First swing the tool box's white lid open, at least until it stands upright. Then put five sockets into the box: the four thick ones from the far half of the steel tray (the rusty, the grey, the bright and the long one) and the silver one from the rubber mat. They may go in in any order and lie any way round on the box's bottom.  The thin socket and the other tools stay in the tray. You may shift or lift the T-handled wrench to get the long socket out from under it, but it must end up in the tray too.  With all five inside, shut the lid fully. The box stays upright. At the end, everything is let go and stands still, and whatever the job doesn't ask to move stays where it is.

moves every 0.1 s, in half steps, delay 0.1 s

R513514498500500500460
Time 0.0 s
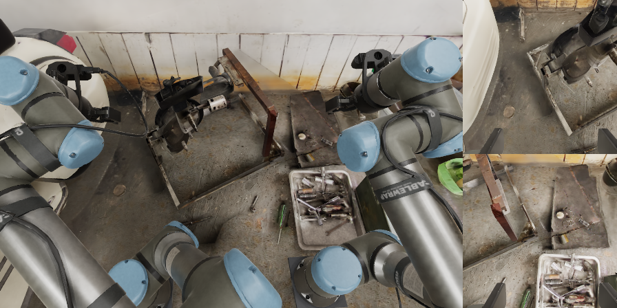C556 R576638379496587548600501507087 L407636368495586551600503505088

R525528497500500500460
R558562493500500500460
R581586489500500500461
R605610485500500500476
R607612486500500500485
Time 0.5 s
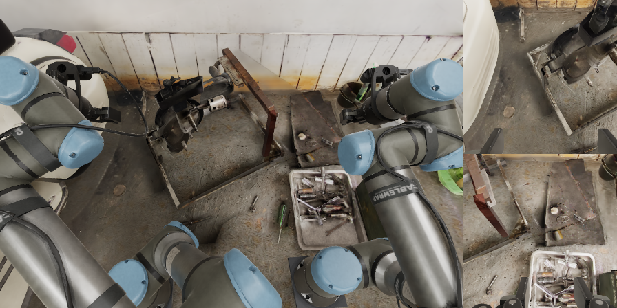C556 R587649378496587548600501507041 L407636368495586551600503505088

R610616486500500500495
R610616486
R611618484
R611618484
R611618484498500500500
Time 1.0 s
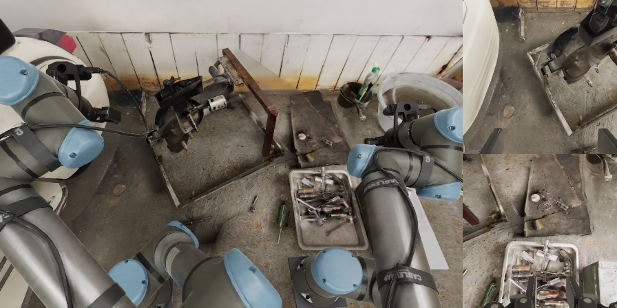C556 R611675374496587548600501507031 L407636368495586551600503505088

R609618484496500499500
R607620482486502499500
R607622482480502500500
R607622482465504500500
R608620480460506496500
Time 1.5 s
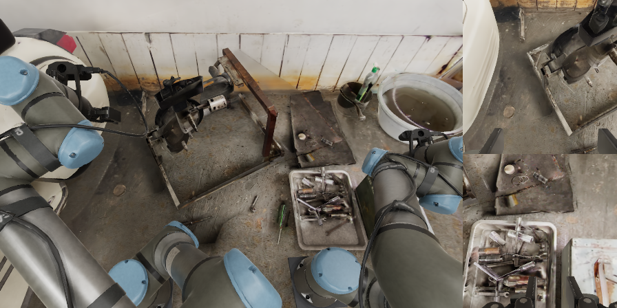C556 R636703370496592540600502506031 L407636368495586551600503505088

R600618478450506497500
R596616477446508496500
R572586485454506497500
R551560487466506498500
R522526494484502499500
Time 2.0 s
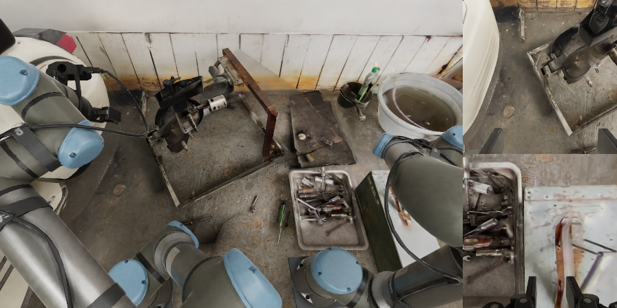C556 R656726366500600505600500500031 L407636368495586551600503505088

R508512500494500501500
hold
hold
hold
hold
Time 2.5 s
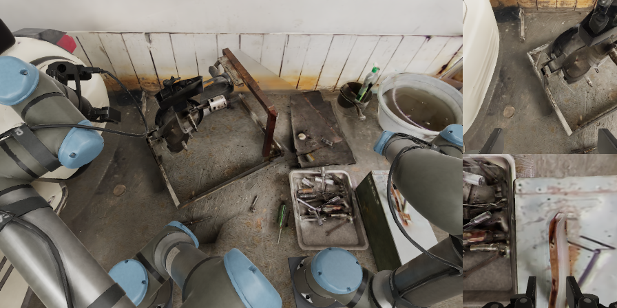C556 R658729365500600500600500500031 L407636368495586551600503505088

R504516499
R507530497
R511560494
R512578492
R507574493
R503554496
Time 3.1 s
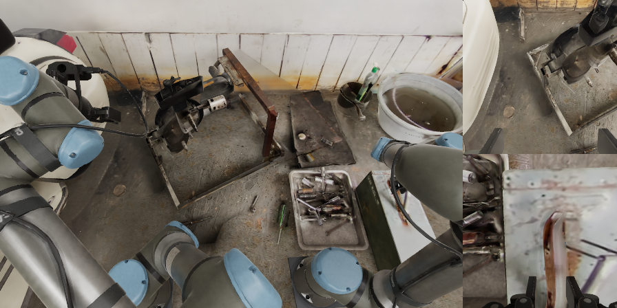C556 R660739365500600500600500500032 L407636368495586551600503505088

R500526498500498500468
R500512498500498500468
R500502498500498500468
R498498498498500498483
R496496497498500498488
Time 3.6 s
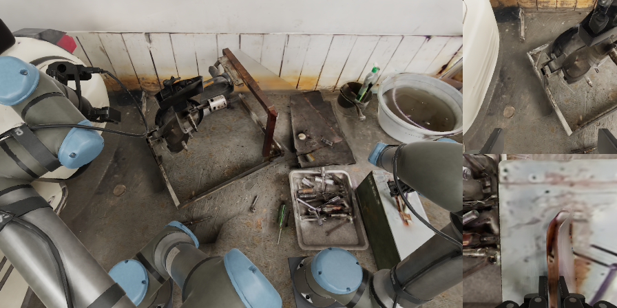C556 R659744365499600500600501501012 L407636368495586551600503505088

R498500498498500498488
R498498498500500500488
hold
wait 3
R500494498501500506490
R500488498499500514490
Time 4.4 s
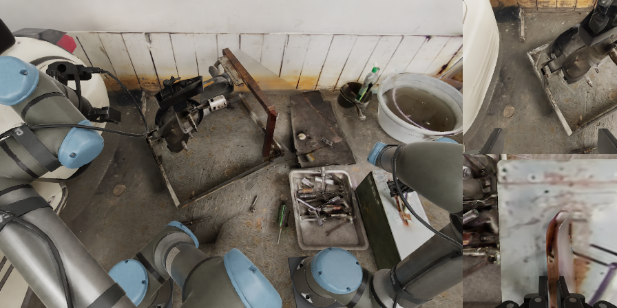C556 R659743364500600500600500501011 L407636368495586551600503505088

R504470499500500533490
R509460498499500547490
R514450499499500559490
R520450500499500561490
R527452499498500563490
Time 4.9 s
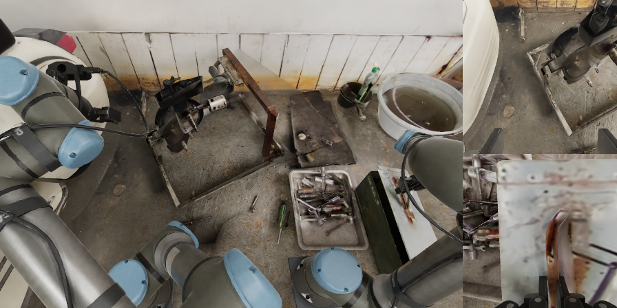C556 R661736364469595499595531501011 L407636368495586551600503505088

R529454499500500563490
R533458500501500561490
R535462500499500557490
R529474499500500543490
R520482500501500529490
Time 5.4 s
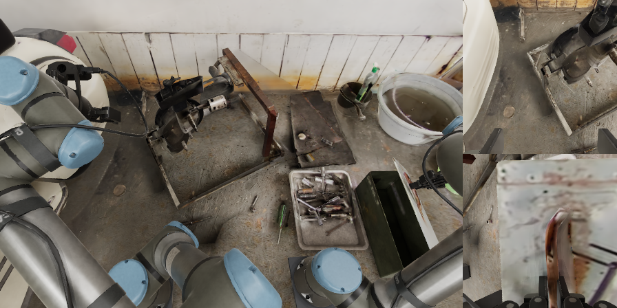C556 R668726364430571499571570501011 L407636368495586551600503505088

R508492500502500513528
R504496499499500506528
R500498500500500500528
R500498500500502500519
R500500500500500500506
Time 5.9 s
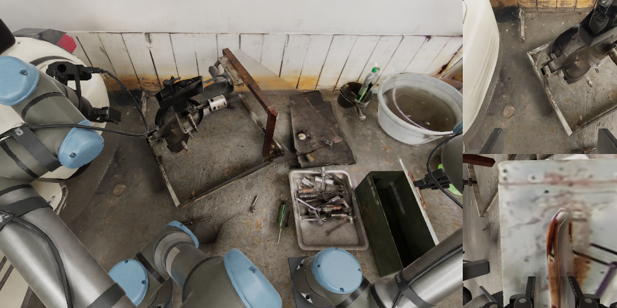C556 R670724364423564499564577501036 L407636368495586551600503505088

hold
hold
hold
hold
R510492500500500492500
R522482500501500484500
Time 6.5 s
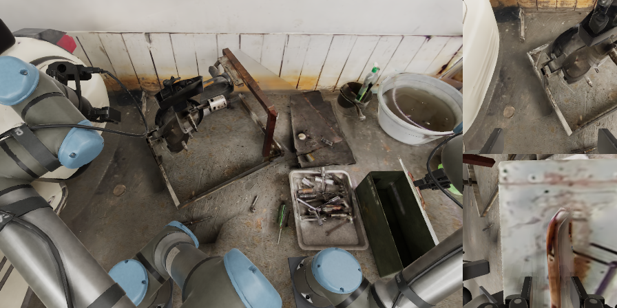C556 R670724364424565499565576501039 L407636368495586551600503505088

R510466500501500464500
R492456500501500451500
R464446499500500433500
R453442499500500425500
R417458498501500421500
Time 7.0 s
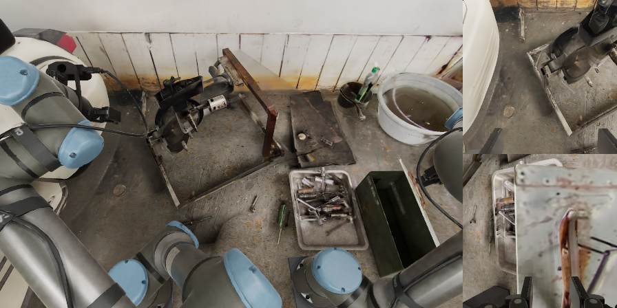C556 R669716364450587499587550501039 L407636368495586551600503505088

R392476500502500423500
R394508498501500439500
R417524498501500451500
R467544500501500476500
R498552500502500488500
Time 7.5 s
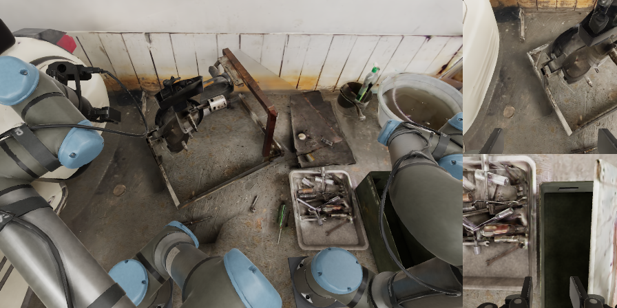C556 R649715364497600500600503502039 L407636368495586551600503505088

R533526500
R537498499
R563464502
R579458501
R602458501
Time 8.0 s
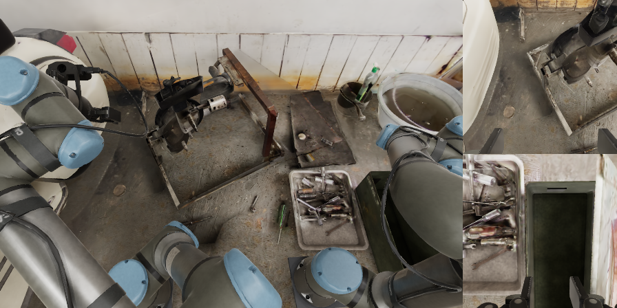C556 R657717364500600501600500502039 L407636368495586551600503505088

R608466500
R616484502
R616496502
R591506501
R565508500
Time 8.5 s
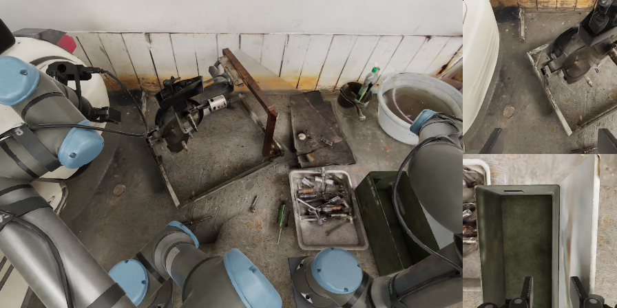C556 R681712365500600501600500502039 L407636368495586551600503505088

R529508497
R514504499
hold
hold
R486500499
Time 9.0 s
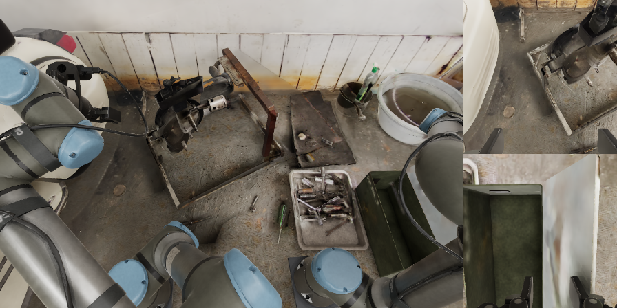C556 R686713365500600501600500502039 L407636368495586551600503505088

R469500500
R426512513500490500500
R399522528500478500500
R374538543500466500500
R370542551500460500500
R368548552500458500500
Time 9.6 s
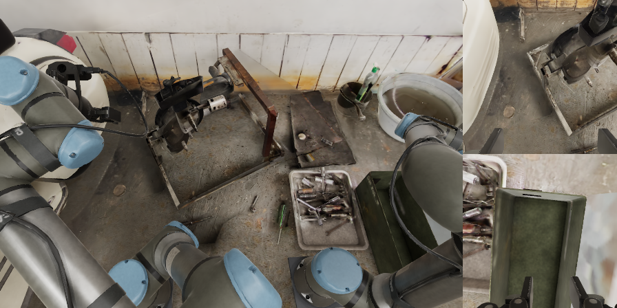C556 R667718370500600500599500516039 L407636368495586551600503505088

R368548552500458500500
R370554551500460500500
R372560551500462500500
R375568550500464500500
R377574548498466500500
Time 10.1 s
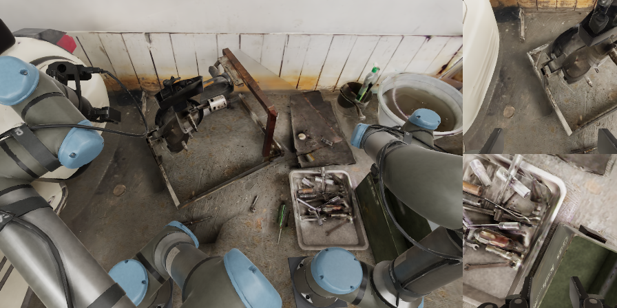C556 R638730382500600500589500546039 L407636368495586551600503505088

R380578544498466500500
R382582543500468500500
R384590541500470500500
R386594542500472500500
R389598540498474500500
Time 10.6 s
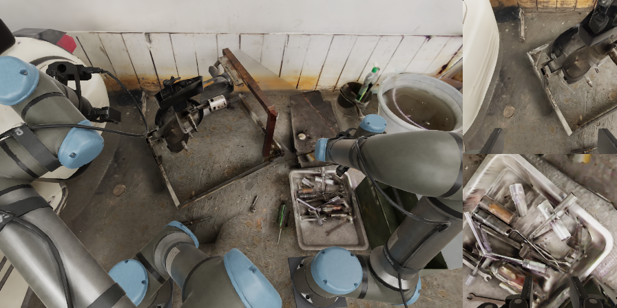C556 R611748392500600500575500567039 L407636368495586551600503505088

R391598538500474500500
R404600533500478500500
R415602529500480500500
R448582517498488500500
R470560511500492500500
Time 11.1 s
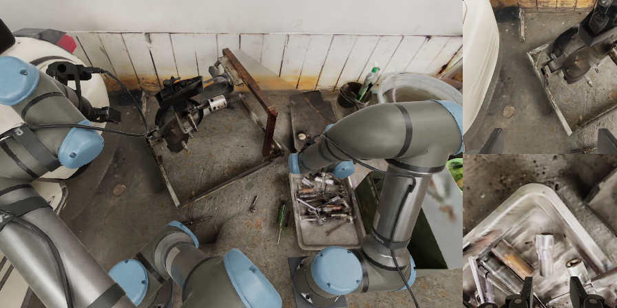C556 R590770400500600500562500579039 L407636368495586551600503505088

R493528503
R498514502
R500502500
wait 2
R500514500
R500526500
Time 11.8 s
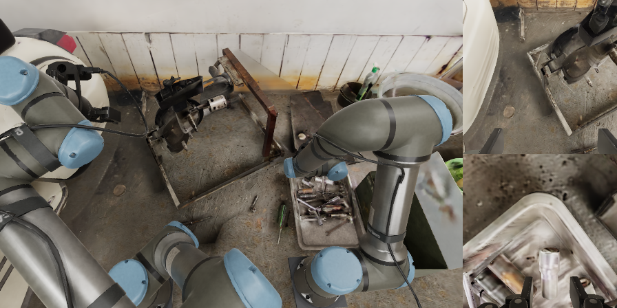C556 R587776401500600500560500580039 L407636368495586551600503505088

R500554500
R500570502500498500500
R500566500
R500546502
R500518500500500500461
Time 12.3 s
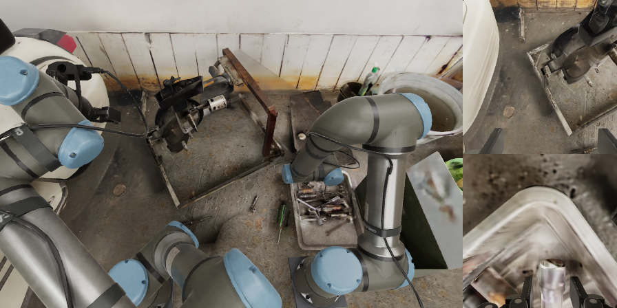C556 R587787401500600500559500581039 L407636368495586551600503505088

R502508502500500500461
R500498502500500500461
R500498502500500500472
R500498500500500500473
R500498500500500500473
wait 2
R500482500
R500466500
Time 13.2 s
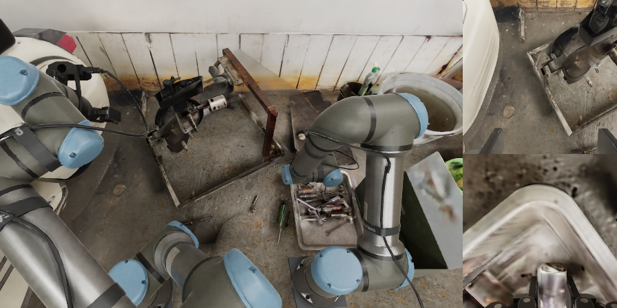C556 R587789401500600500559500581027 L407636368495586551600503505088

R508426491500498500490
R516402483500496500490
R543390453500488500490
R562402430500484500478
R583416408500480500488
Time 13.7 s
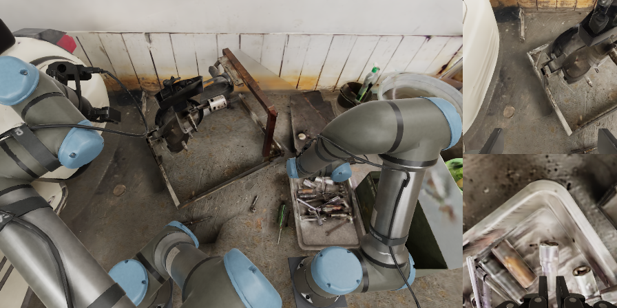C556 R592771396500600500556500583007 L407636368495586551600503505088

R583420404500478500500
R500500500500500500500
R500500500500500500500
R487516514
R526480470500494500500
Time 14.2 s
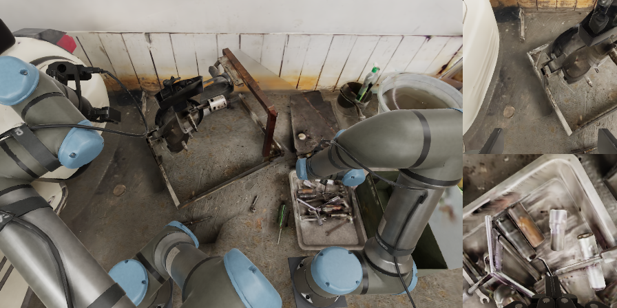C556 R599763387500600500550500587000 L407636368495586551600503505088

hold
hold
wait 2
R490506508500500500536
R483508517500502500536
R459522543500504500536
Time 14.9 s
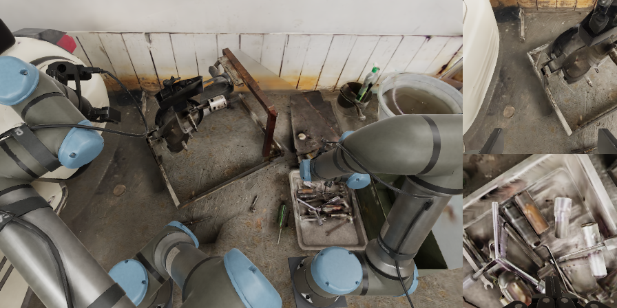C556 R600762386500600500549500587006 L407636368495586551600503505088

R442532560500506500523
R432550571500506500511
R437558563
R460554541
R477544522
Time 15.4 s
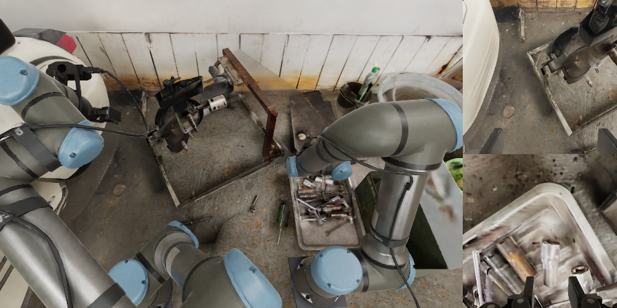C556 R588771399500600500552500585036 L407636368495586551600503505088

R495522505
R498510502
hold
hold
R500514498
R500526498
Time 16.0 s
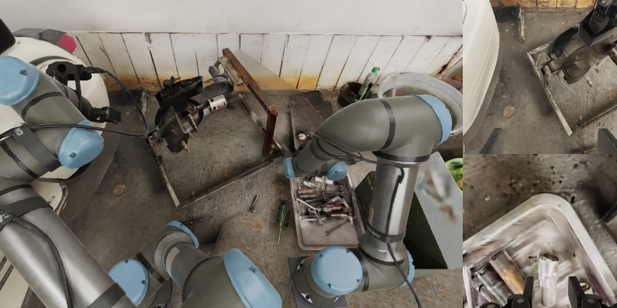C556 R587775401500600500552500585036 L407636368495586551600503505088

R503556496
R503572496
R502566498
R500546498
R500520500500500500464
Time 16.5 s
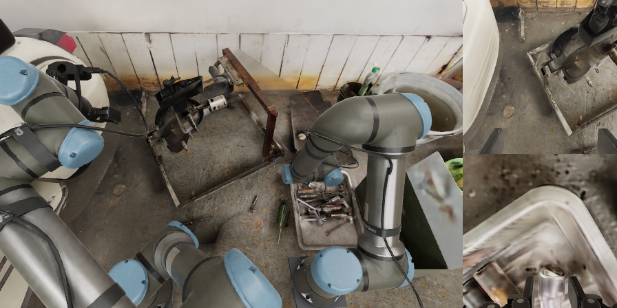C556 R587787400500600500552500585036 L407636368495586551600503505088

R500510500500500500464
R500500500500500500464
R500500500500500500473
R500500500500500500473
R500500500500500500473
R500484500
R500468500
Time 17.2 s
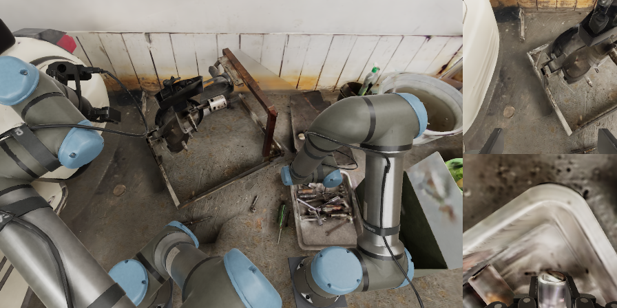C556 R587789400500600500552500585027 L407636368495586551600503505088

R508426491
R516400483500496500490
R541388455500490502490
R560398432500486502490
R578412409502482502490
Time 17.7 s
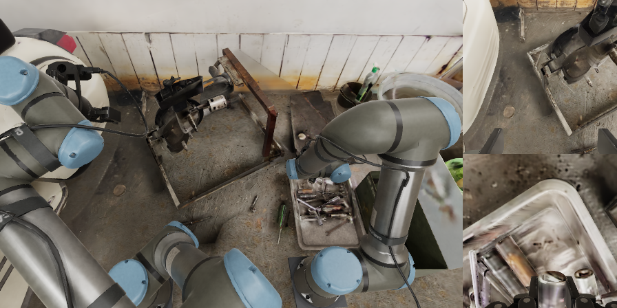C556 R591771395500600500549501587027 L407636368495586551600503505088

R579416405502480502490
R584422400502480502490
R584420400500480502490
R586424400502480502490
R586424400502480502490
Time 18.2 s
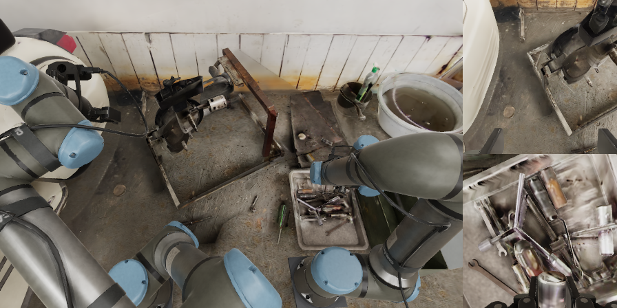C556 R610753374498600500535501594027 L407636368495586551600503505088

R590432399502480502490
R593438397500480502490
R599452397500478502490
R603458399500480502490
R610470401502480500490
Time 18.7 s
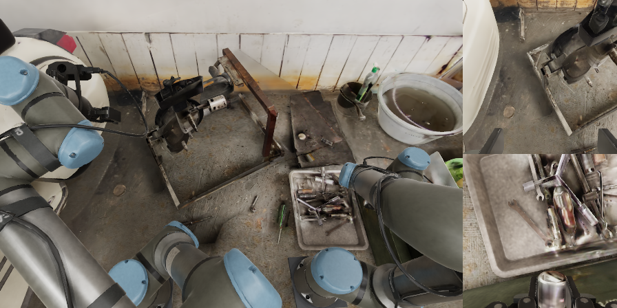C556 R631739351496600500520501598027 L407636368495586551600503505088

R612476403502480502490
R616494402502478502490
R618506406500478502490
R608544415500482500490
R597572427500486500490
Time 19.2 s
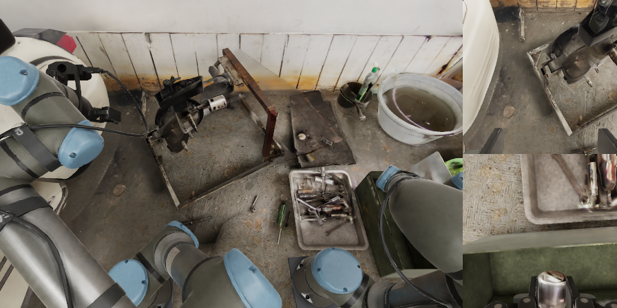C556 R656737329495600500504501600027 L407636368495586551600503505088

R569614450500492502490
R549634469
R527650487
R518650489
R509642494
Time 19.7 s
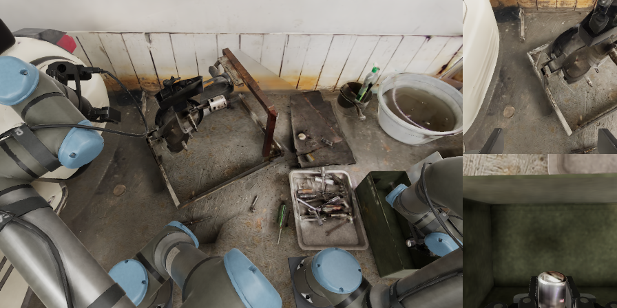C556 R669764320494600499499501600027 L407636368495586551600503505088

R505632495
R502596498
R502564498
R502526500500498498514
R500510500500498500514
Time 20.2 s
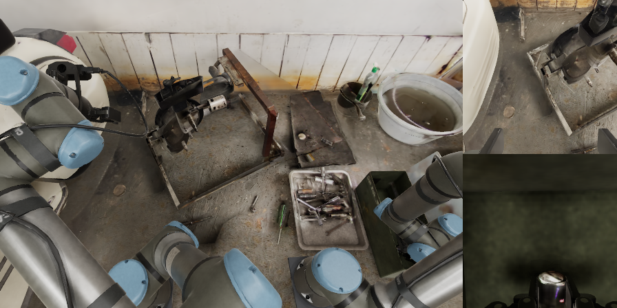C556 R670787319494600499499501600027 L407636368495586551600503505088

R500500500500498500514
R500500500500500500509
hold
hold
hold
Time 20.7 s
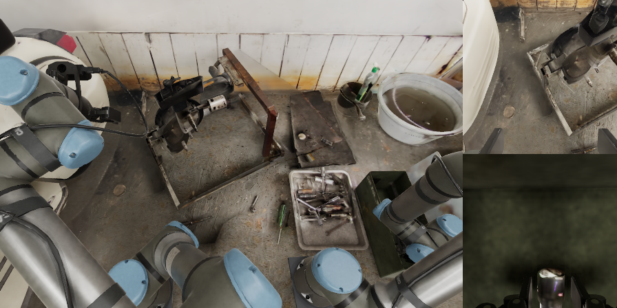C556 R671787320495600500498500600041 L407636368495586551600503505088

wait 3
R498482500
R500464500
R498416500
R498382502
R491350504
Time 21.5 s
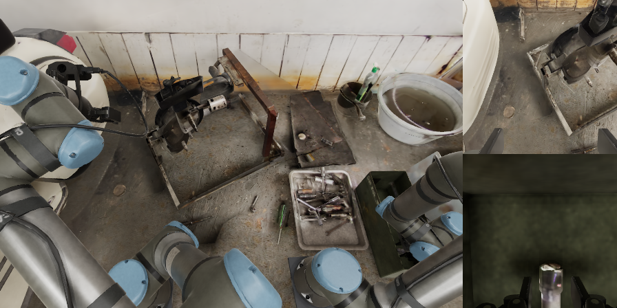C556 R670779319495600499498501600041 L407636368495586551600503505088

R486346508
R468346516500506500500
R457352524500512500500
R427382551500530498537
R405412570500542498537
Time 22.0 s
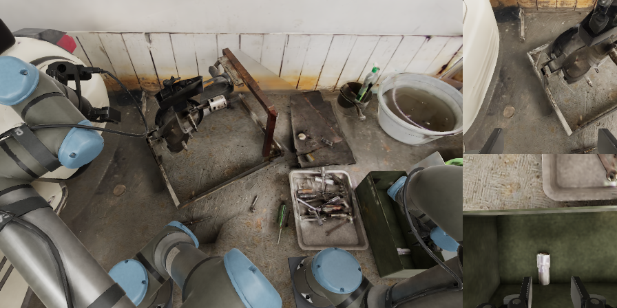C556 R664745322495600499503501600041 L407636368495586551600503505088

R383460590500556498536
R380486595500562498524
R375516599498566498511
R379522599498566498500
R382536598498562500500
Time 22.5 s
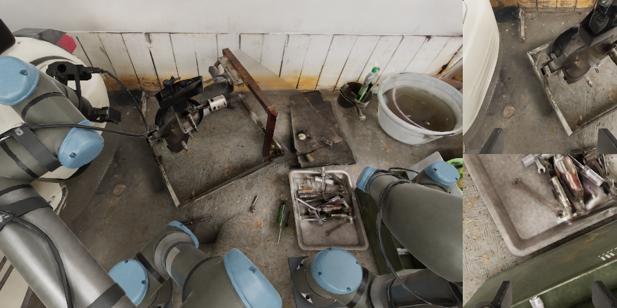C556 R638739342496600500546501589078 L407636368495586551600503505088

R384542596500562500500
R386554596500560500500
R388560595498560498500
R391568593498558498500
R393570592498558498500
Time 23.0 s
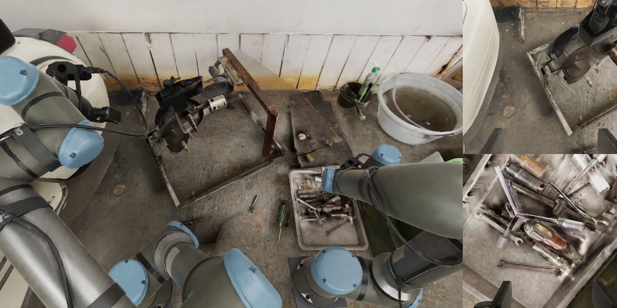C556 R612750364498600501582501557078 L407636368495586551600503505088

R395572594498558498500
R395572594498558500500
R400576587498554500500
R410580579500550500500
R441572552500532498500
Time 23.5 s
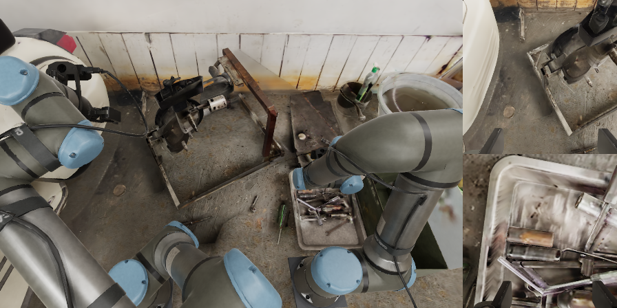C556 R589766384499600500599501517078 L407636368495586551600503505088

R468558529500518500500
R492530509
R495512505
hold
hold
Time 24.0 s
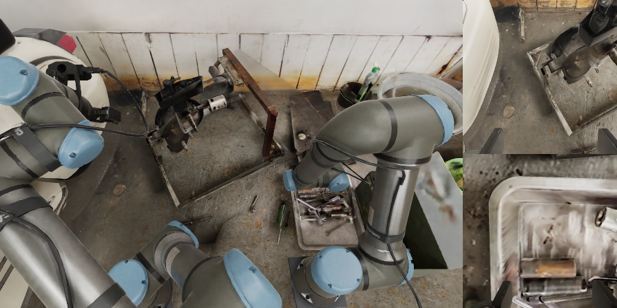C556 R583776389500600500600500505078 L407636368495586551600503505088

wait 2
R500512502
R500526502
R498552500
R498566500
R498558500
R500540500
